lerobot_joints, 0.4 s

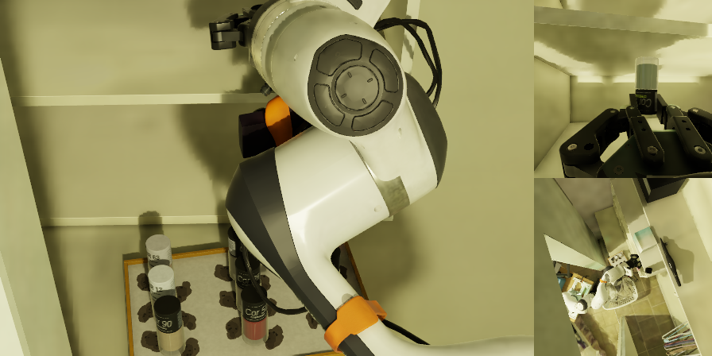R joints 25 67 107 -49 -108 130 25, 770 -476 1069, 82 -48 -33, 51 86 1, 27. Camera 169 65 1504, 57 -52 -63, -68 -74 -1
{"j1.pos": 25.1, "j2.pos": 67.1, "j3.pos": 106.5, "j4.pos": -49.4, "j5.pos": -107.9, "j6.pos": 130.2, "j7.pos": 24.9, "grip.pos": 31}

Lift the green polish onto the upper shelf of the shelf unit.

{"j1.pos": 26.4, "j2.pos": 67.7, "j3.pos": 106.8, "j4.pos": -47.3, "j5.pos": -106.9, "j6.pos": 130.3, "j7.pos": 21.8, "grip.pos": 0}
